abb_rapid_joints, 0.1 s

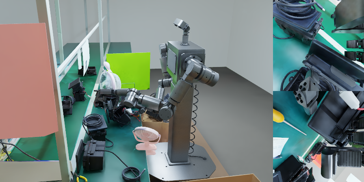R joints -99 107 -147 40 8 79 108, 412 -65 81, 81 -4 -59, -59 -4 -81, 69, tips -59 -53 145, -85 -143 146, -47 -138 137, -6 -90 64. L joints -117 -94 -64 73 -43 -27 -122, 549 28 157, 1 16 -99, 95 -32 -4, 89, tips -60 63 141, -76 160 130, -56 189 129, -11 105 33. Camera 529 1772 906, -10 -93 -34, -99 11 0
T_ROB_R: MoveAbsJ [-99.2,106.5,-147.5,39.9,7.9,79.0,107.7], vmax, fine, tool0;
T_ROB_R: g_MoveTo 68.8;
T_ROB_R: Set_thumb [-59.1,-52.5,144.7];
T_ROB_R: Set_index [-84.8,-142.7,146.2];
T_ROB_R: Set_middle [-47.4,-137.6,136.8];
T_ROB_R: Set_ring [-5.6,-89.9,63.8];
T_ROB_L: MoveAbsJ [-116.7,-94.3,-64.0,73.4,-43.3,-26.8,-122.1], vmax, fine, tool0;
T_ROB_L: g_MoveTo 89.0;
T_ROB_L: Set_thumb [-60.0,63.4,141.2];
T_ROB_L: Set_index [-76.2,159.8,130.1];
T_ROB_L: Set_middle [-56.2,189.5,129.1];
T_ROB_L: Set_ring [-10.8,104.8,33.1];

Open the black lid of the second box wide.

T_ROB_R: MoveAbsJ [-99.2,106.5,-147.4,39.9,7.9,79.0,107.7], vmax, fine, tool0;
T_ROB_R: g_MoveTo 19.2;
T_ROB_R: Set_thumb [-59.5,-52.5,144.8];
T_ROB_R: Set_index [-84.9,-142.9,146.2];
T_ROB_R: Set_middle [-47.2,-137.2,136.6];
T_ROB_R: Set_ring [-5.6,-90.0,63.9];
T_ROB_L: MoveAbsJ [-122.8,-92.6,-60.2,61.1,-62.9,-19.7,-110.5], vmax, fine, tool0;
T_ROB_L: g_MoveTo 80.7;
T_ROB_L: Set_thumb [-60.0,68.8,138.6];
T_ROB_L: Set_index [-73.0,153.3,129.3];
T_ROB_L: Set_middle [-52.3,182.1,129.8];
T_ROB_L: Set_ring [-11.1,104.8,32.3];
